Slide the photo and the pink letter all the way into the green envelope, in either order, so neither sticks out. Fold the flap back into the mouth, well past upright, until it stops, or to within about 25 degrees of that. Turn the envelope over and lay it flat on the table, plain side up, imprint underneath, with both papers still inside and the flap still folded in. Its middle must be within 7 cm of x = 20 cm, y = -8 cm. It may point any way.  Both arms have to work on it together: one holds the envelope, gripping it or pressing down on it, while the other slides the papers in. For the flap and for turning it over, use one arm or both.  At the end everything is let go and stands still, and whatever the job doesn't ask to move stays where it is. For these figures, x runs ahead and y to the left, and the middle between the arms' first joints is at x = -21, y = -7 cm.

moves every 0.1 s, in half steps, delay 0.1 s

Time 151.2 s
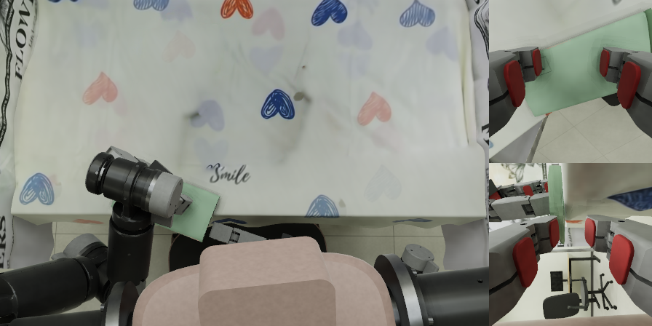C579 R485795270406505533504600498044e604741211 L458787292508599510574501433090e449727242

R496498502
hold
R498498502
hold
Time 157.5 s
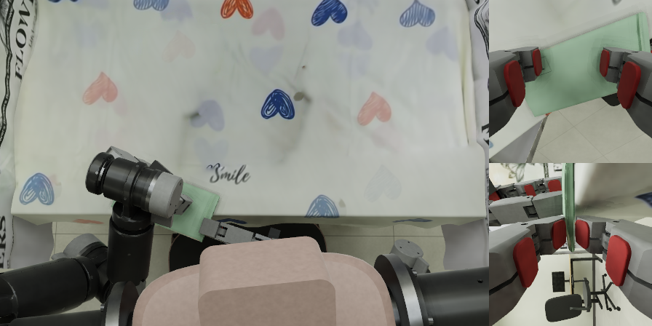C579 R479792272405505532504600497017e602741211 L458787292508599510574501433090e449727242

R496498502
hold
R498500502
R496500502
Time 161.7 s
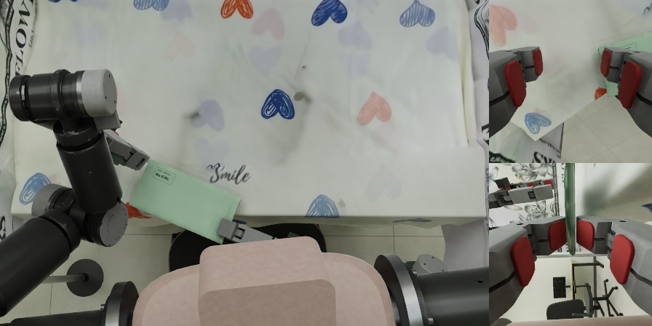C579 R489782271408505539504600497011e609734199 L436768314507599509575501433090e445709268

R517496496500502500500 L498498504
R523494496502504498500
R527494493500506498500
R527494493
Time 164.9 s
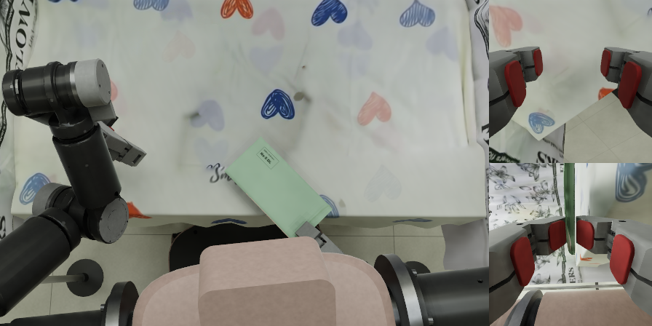C579 R531778270431504572503600497011e607716183 L436768314507599509575501433090e445708269

R516502502498504500500
R520500502500508500500e480494496
R520500502500508500500e478496498
R518502504500506500500
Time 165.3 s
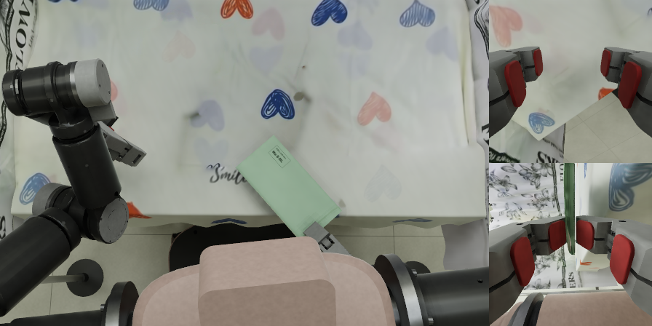C579 R535778271435505575503600496011e605715183 L436768314507599509575501433090e445708269

R516500502500506500500
R514500502
R510500501500504500500
R510500499
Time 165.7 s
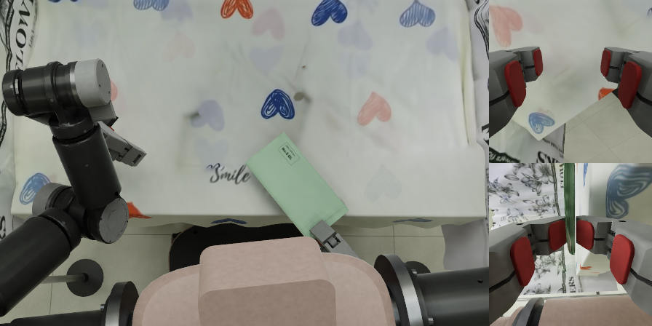C579 R538778271437505578502600496011e604715183 L436768314507599509575501433090e445708269

R512502501500504500500
R510502501
R508500501500502500500
R508500501500504500500e486496498
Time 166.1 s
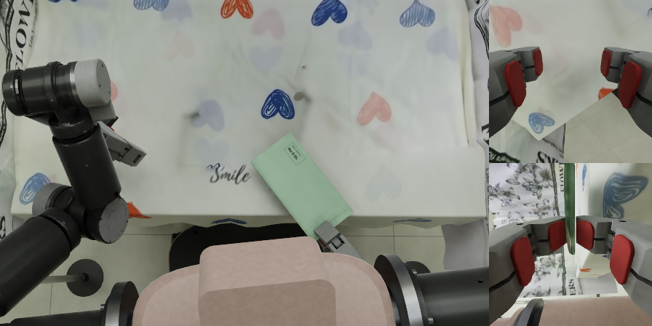C579 R540778271439504579502600496011e604715183 L436768314507599509575501433090e445708269

R508500501e486496498
R508500503
R506500501500502498500
R504500498
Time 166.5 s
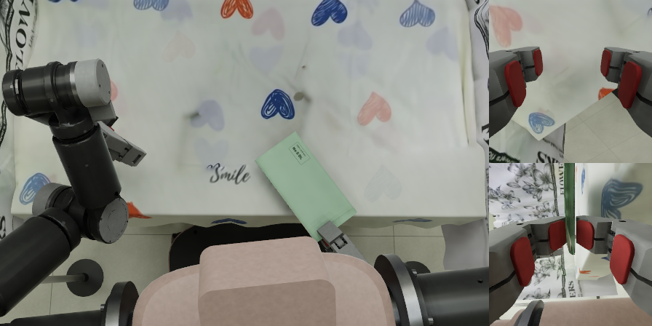C579 R541778271440505580502600496011e602715182 L436768314507599509575501433090e445708269

R504500500
R506502501500502500500
R506500501
R504500500500502500500
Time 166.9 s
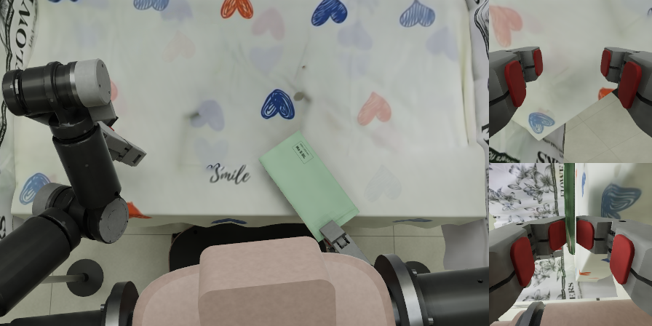C579 R543778271441505581503600496011e602714182 L436768314507599509575501433090e445708269

R504500500
R504500500500502500500
R506500501
R506502501
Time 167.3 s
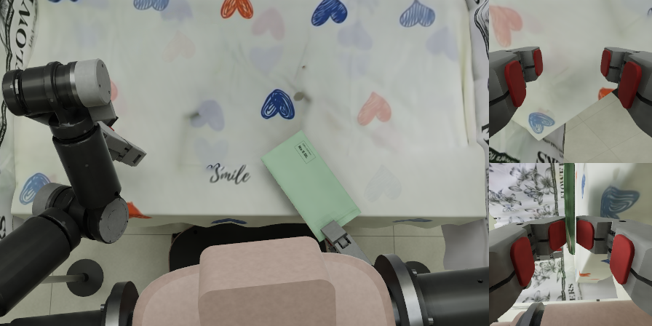C579 R544778272443505582503600496011e601714182 L436768314507599509575501433090e445708269

R504500500500502500500
R504500500e488498501
hold
hold
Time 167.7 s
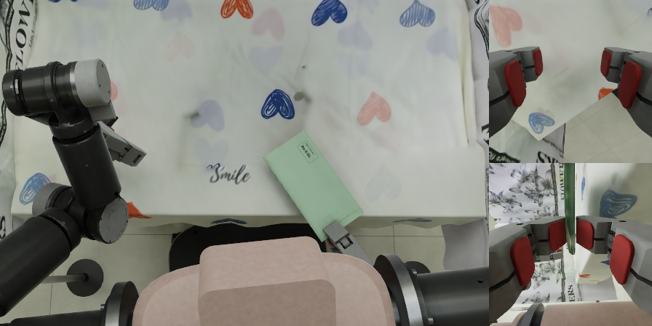C579 R544778272443505582503600496011e600714183 L436768314507599509575501433090e445708269

hold
hold
R500500500519498472500
R500500500541496442500
R500500502545498435500
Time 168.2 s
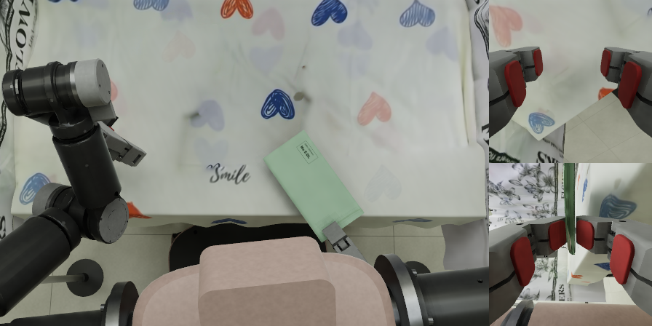C579 R544778271443505582525596512011e598714183 L436768314507599509575501433090e445708269

R500500502543498434500
R502500500543496436500
R502500500543496436500
R500502502543496436500
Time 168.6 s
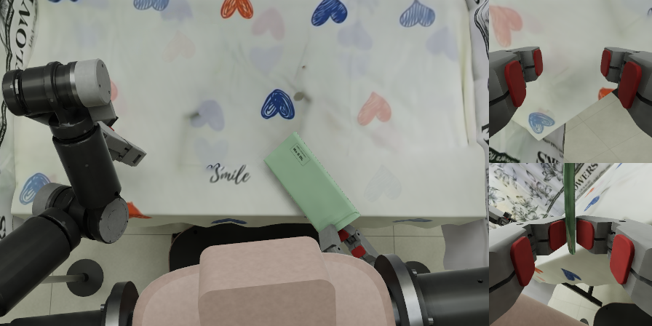C579 R544778271443505582567562542011e593715185 L436768314507599509575501433090e445708269

R500500502543496436500
R502500502545496437500
R502500500545496435500
R500500500543498434500
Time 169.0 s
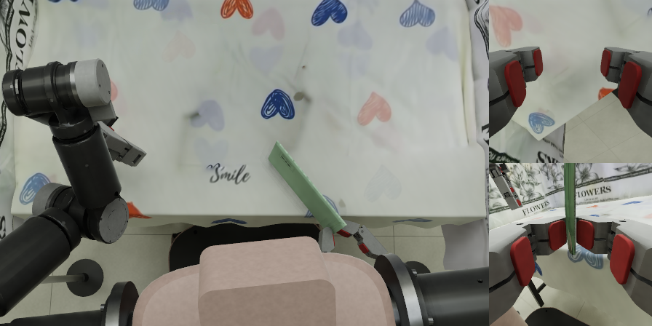C579 R544778271443505582582504557011e589716186 L436768314507599509575501433090e445708269

R500502502543498436500
R500500502543496436500e496504504
R502500500543496436500e498502502
R500500500543496436500
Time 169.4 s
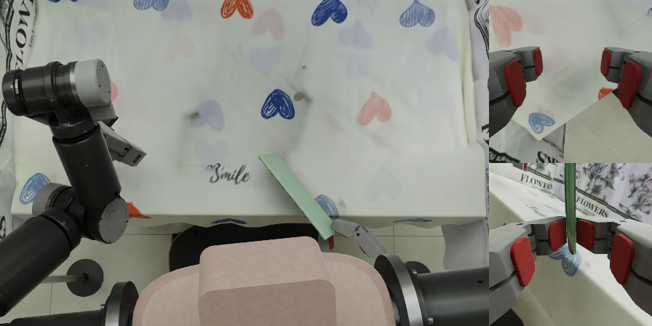C579 R545778271444505582567444549011e586716188 L436768314507599509575501433090e445708269

R500500502545496435500
R500500500545496435500
R500500500543496436500
R502500500543496436500
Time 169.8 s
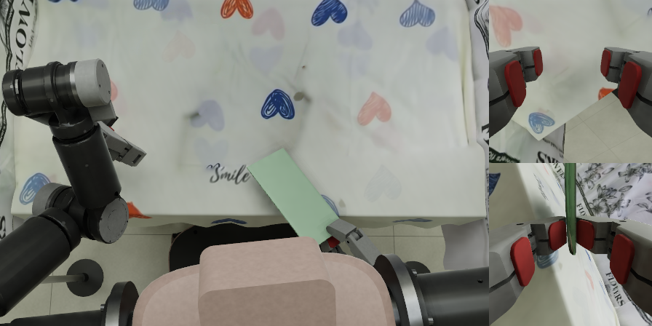C579 R544778271444505582525406523011e584717189 L436768314507599509575501433090e445708269

R502500502543496436500
R500500502524498466500
R500500500505500494500e507498495
Re507496493
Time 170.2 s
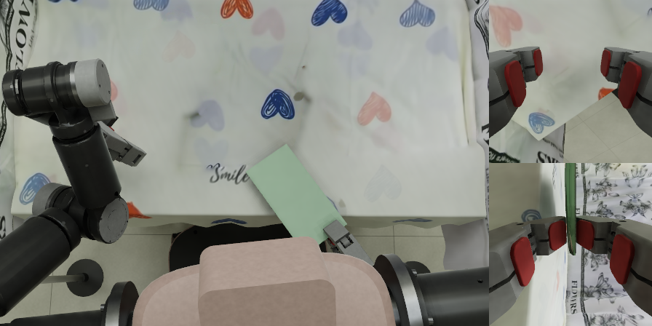C579 R544777272444504583498400504011e583717190 L436768314507599509575501433090e445708269

hold
hold
hold
R502510502500502500500
R502520502500504500500
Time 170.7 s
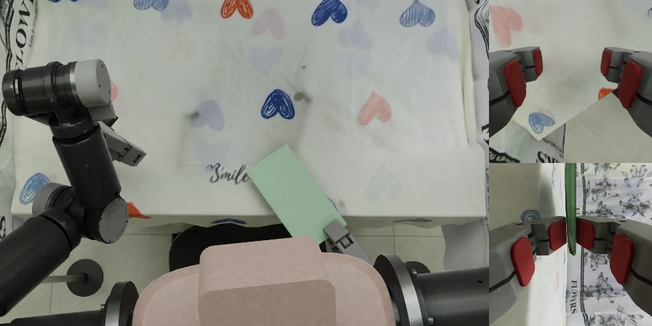C579 R544778272444504583498400504011e584718190 L436768314507599509575501433090e445708269

R502516502
R502514502500504502500
R502516500
R502516500500502500500e524512501
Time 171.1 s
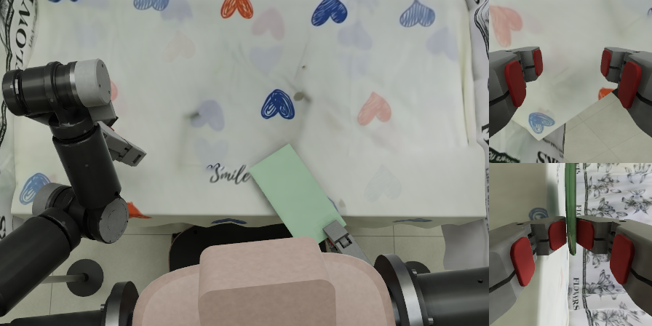C579 R545782272446504584498400504011e586721192 L436768314507599509575501434090e445708269

R502512502e523508496
R500510500500502502500
R500510500
R502510500500502500500
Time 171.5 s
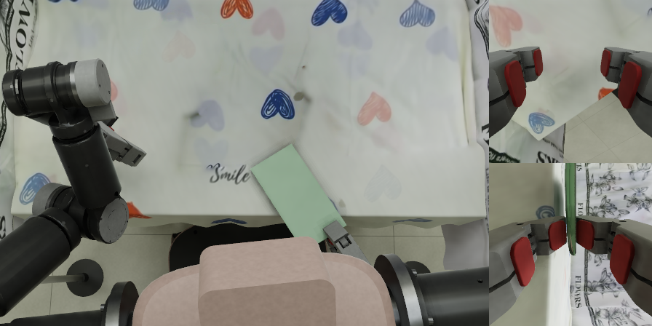C579 R545785272448504585499400504011e589723192 L436768314507599509575501434090e445708269

R502510500
R500510500500502500500
R500506500e518508500
R500506500e520506498
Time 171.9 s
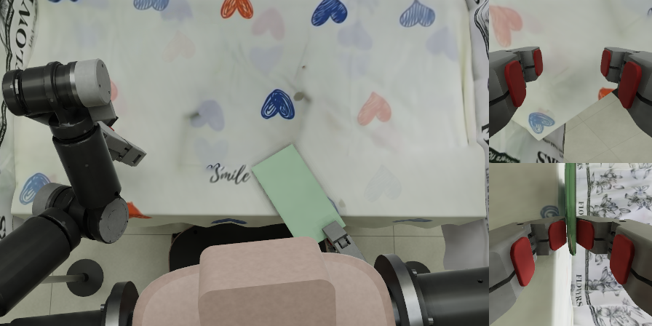C579 R545786273449504586499400504011e591725193 L436768314507599509575501434090e445708269

R500506498
R500506500
R500506500
R500504500
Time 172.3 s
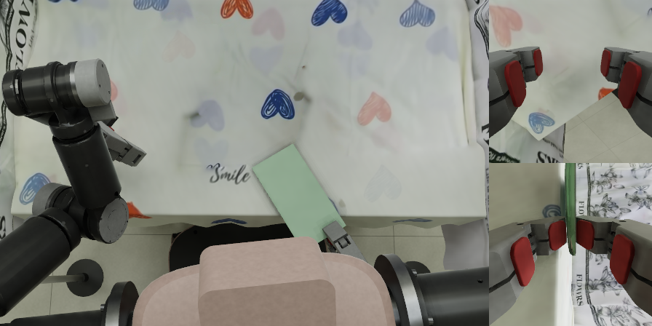C579 R546788272449504586499400504011e593726194 L436768314507599509575501434090e445708269

R500504500
R500506500e516508504
R500506500e518508504
R498504498
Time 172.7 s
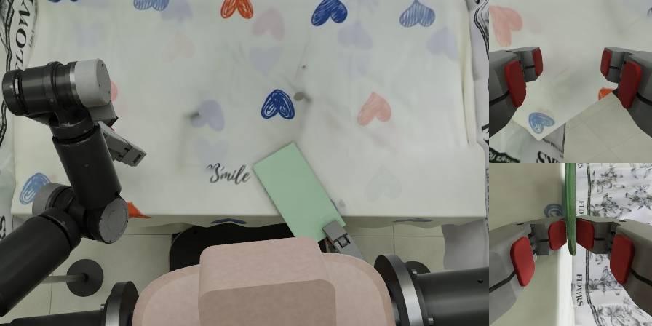C579 R546789273449504586499400504011e595727194 L436768314507599509575501434090e445708269

hold
R500504500
R500504500
R500504500
